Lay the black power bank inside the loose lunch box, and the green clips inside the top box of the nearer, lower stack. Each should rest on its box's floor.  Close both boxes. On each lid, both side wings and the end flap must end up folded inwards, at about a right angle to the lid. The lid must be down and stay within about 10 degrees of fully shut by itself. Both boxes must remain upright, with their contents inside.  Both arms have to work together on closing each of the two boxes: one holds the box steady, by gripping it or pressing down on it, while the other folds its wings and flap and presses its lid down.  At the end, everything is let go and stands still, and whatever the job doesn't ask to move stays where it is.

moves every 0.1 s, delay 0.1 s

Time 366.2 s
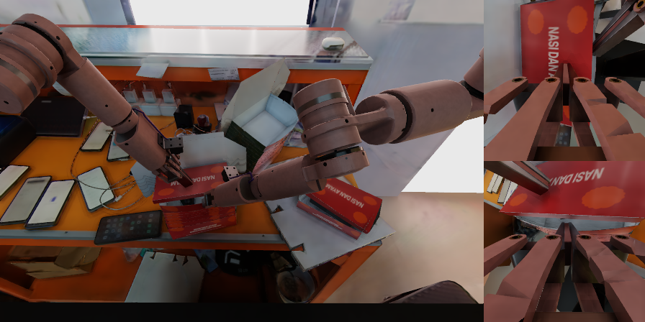C546 R479610325443574535580543541000e584539325 L469604334532594513523505403000e378519320 E500546

L500502499
hold
hold
hold
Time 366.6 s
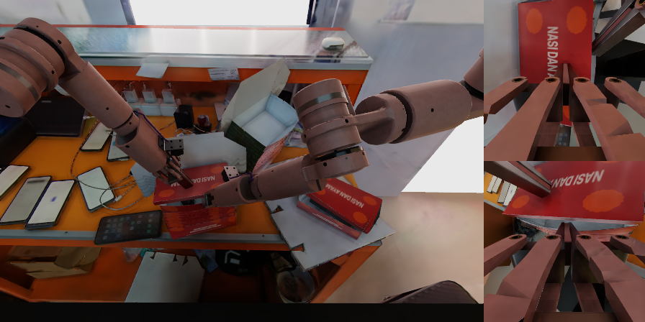C546 R479610325443574535580543541000e584539325 L469604333532594513523505403000e379520320 E500546

hold
L500501500
L499502500
L499502500
L500502500
L500500500
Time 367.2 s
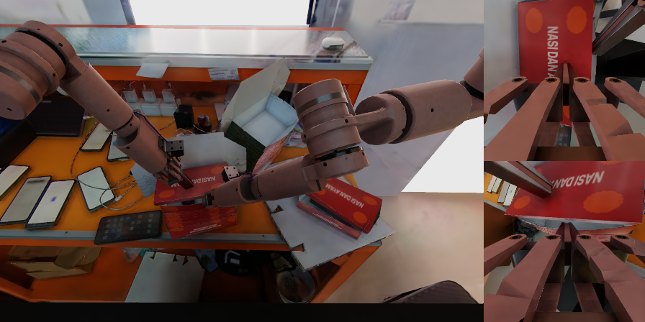C546 R479610325443574534580543541000e584539325 L469605334532594513523506403000e379520320 E500546

L500500500
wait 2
R504495495
R507491491
R508490490
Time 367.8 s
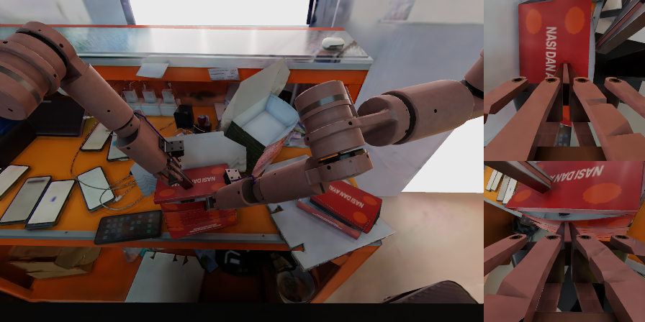C546 R480610323443575534581543541000e584538324 L469605334531594513523506403000e379520320 E500546

R508490489
R504494493
R501498499
hold
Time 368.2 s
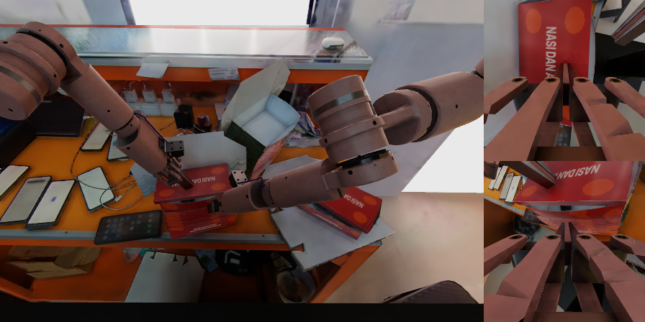C546 R483607319443575534581543541000e585535324 L469605334531594513523506403000e379520320 E500546

hold
L500501500
hold
L500502500
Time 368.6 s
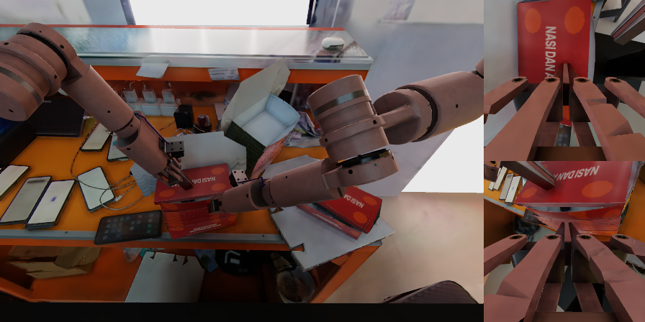C546 R483607319443575534581543541000e585535324 L469606333531594513523505403000e379520320 E500546

L500502500
L500502500
L500502500
L500502500
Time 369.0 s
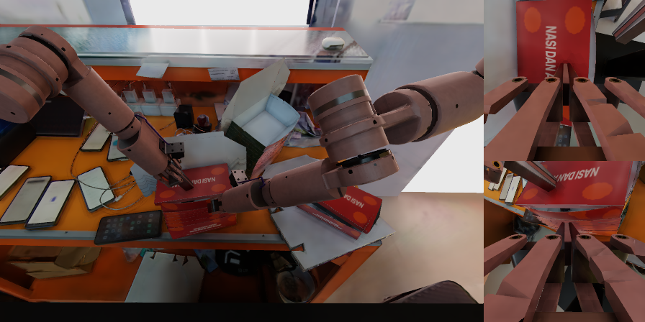C546 R483607319443575534581543541000e585535324 L469606333531594513523505403000e379521321 E500546

L500502500
L500502500
L500503500
L500503500
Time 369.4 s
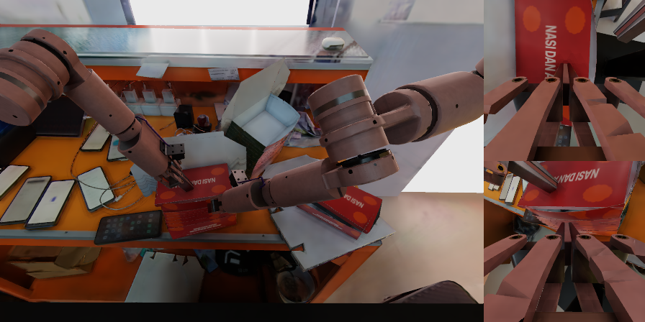C546 R483607319443575534581543541000e585535324 L469607333531594513523505403000e379521321 E500546

L500502500
L500502500
hold
L500502500
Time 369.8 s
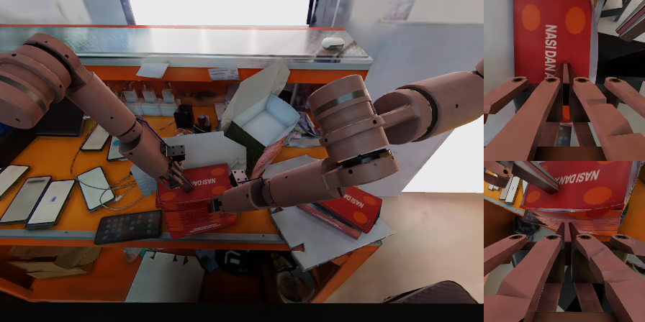C546 R483607319443575534581543541000e585535324 L469608333531594513523505403000e379522321 E500546

L500503500
L500502500
L500500500
hold
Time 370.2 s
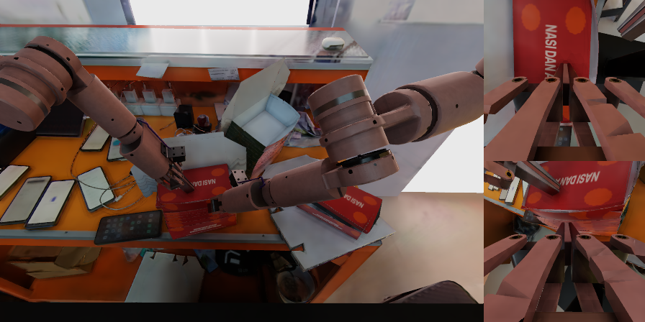C546 R483607319443575534581543541000e586535324 L469609334532594513523505403000e379521321 E500546

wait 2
R511481493500500500520 L497482499500500500514
R522462486500500500520 L494463498500500500507
R525456486501500500535 L487459496500500500520
R525456487501500500522 L479461494500500499515
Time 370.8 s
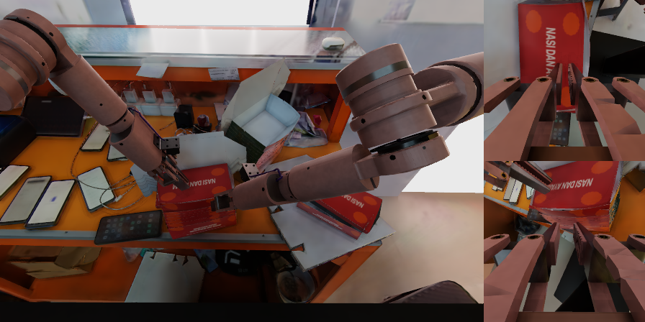C546 R489597315444575534581542541022e589529324 L466600332530595512522505403009e377518319 E500546

R513474493500500501512e511490499 L486475496501500499528
R503493500e503504502 L494488499501500500520
L496493499500500500511
L497493499
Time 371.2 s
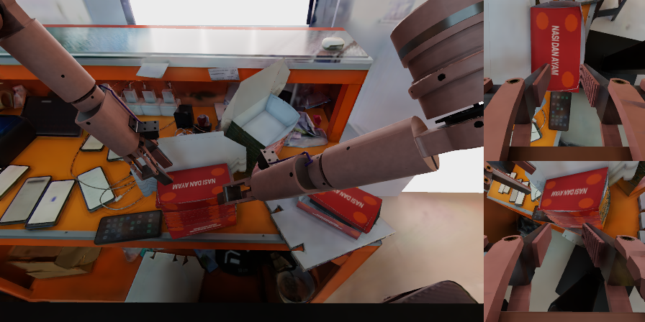C546 R494588313443575534581543540038e593523323 L461591330531594512523505403038e371515315 E500546

L497494499
L497495499
L497495499
L498495499
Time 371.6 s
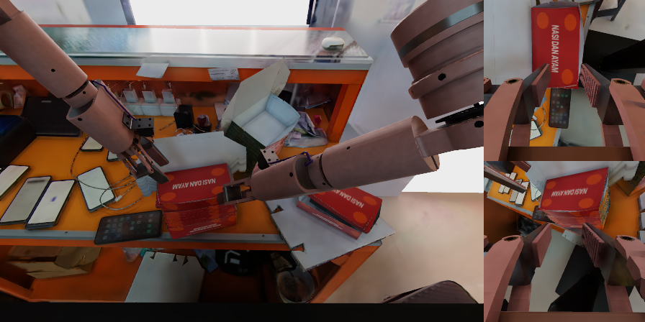C546 R494588313443575534581543540038e593523323 L460590330531594512523505403039e370514315 E500546

L498496500
L498496500
L498496499
L499496499
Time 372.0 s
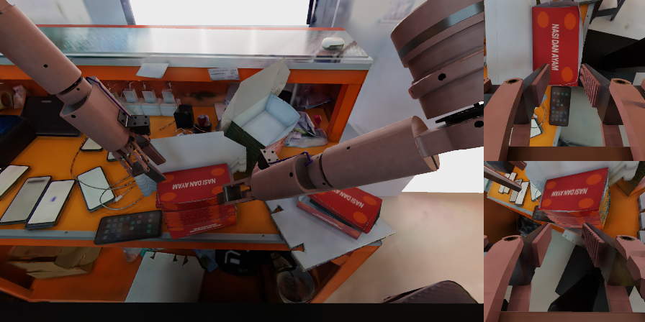C546 R494588313443575534581543540038e593523323 L458588330531594512522505403039e369514314 E500546

L499497500
L499497500
L499497500
L499497500
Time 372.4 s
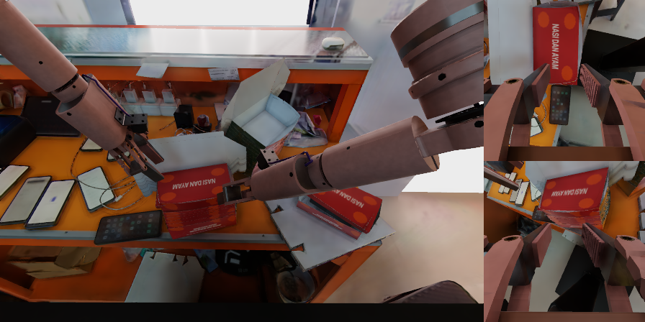C546 R494588313443575534581543540038e593523323 L458587329531594512522505403039e369513314 E500546

L499498499
L499498499
L499497500
L499497500
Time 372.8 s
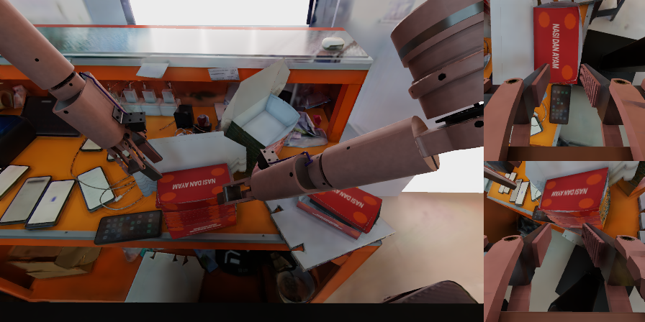C546 R494588313443575534581543540038e593523323 L457586329531594512523505403039e368513313 E500546

L499497499
L499497500
L499497500
L500498500
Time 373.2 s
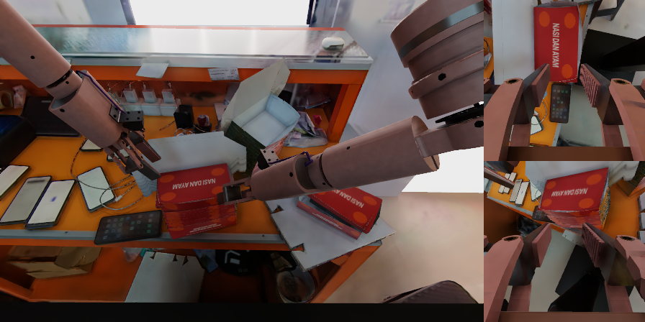C546 R494588313443575534581543540038e593523323 L457585329531594512522505403039e368513313 E500546

hold
hold
hold
hold
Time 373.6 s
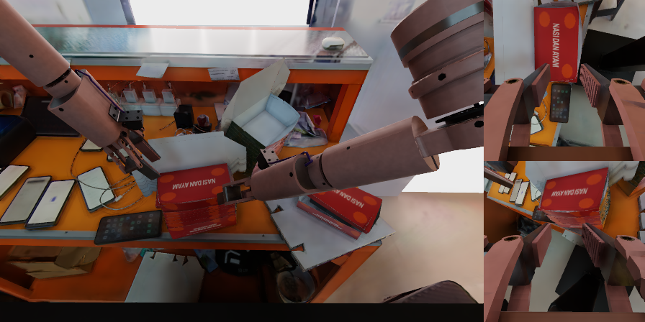C546 R494588313443575534581543540038e593523323 L457585329531594512522505403039e367513313 E500546

hold
hold
hold
hold
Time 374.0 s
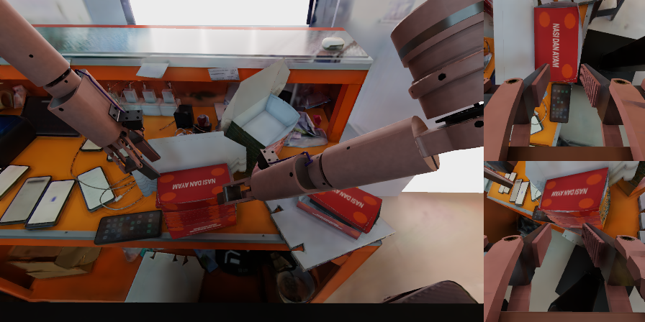C546 R494588313443575534581543540038e593523323 L457585329531594512522505403039e367513313 E500546

hold
hold
hold
hold
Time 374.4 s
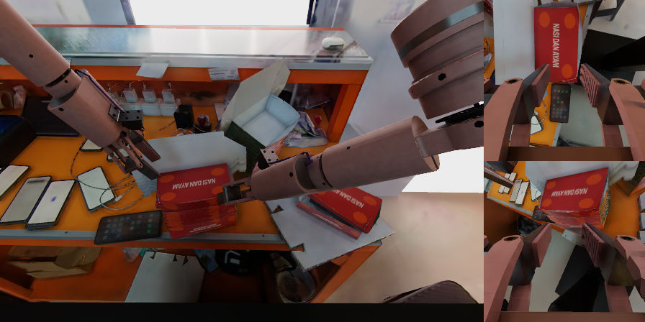C546 R494588313443575534581543540038e593523323 L457585329531594512522505403039e367513313 E500546

done
